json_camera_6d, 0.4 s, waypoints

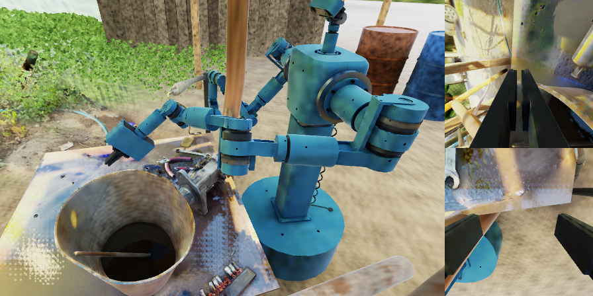R -55 -144 1455, -1 82 57, -12 -57 81, 72. L -407 48 864, -76 63 16, 56 51 66, 4. Camera 835, 0 -83 -56
{"right": {"position": [-0.055, -0.144, 1.455], "rotation": [-0.992, 0.059, -0.108, -0.122, -0.570, 0.812], "gripper": 0.072}, "left": {"position": [-0.407, 0.048, 0.864], "rotation": [-0.335, -0.587, 0.736, 0.556, 0.507, 0.658], "gripper": 0.004}}

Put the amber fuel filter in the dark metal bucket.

{"right": {"position": [-0.055, -0.144, 1.455], "rotation": [-0.992, 0.059, -0.109, -0.123, -0.570, 0.812], "gripper": 0.072}, "left": {"position": [-0.379, 0.094, 0.930], "rotation": [-0.194, -0.450, 0.872, 0.548, 0.688, 0.476], "gripper": 0.003}}
